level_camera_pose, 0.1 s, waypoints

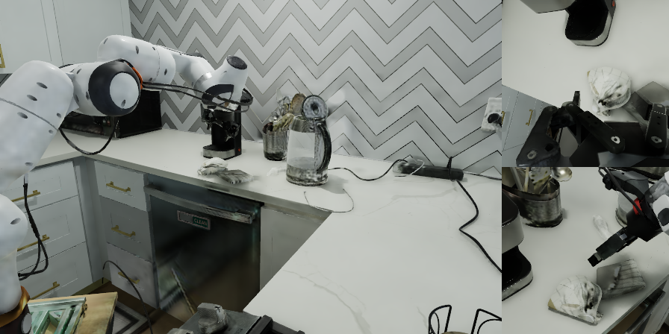R -128 270 1270, -25 77 59, 84 47 -27, 75. Camera 435, 0 30 95, 100 0 0
R468567567475577559584547473075

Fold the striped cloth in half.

R467567566476578558583547472075
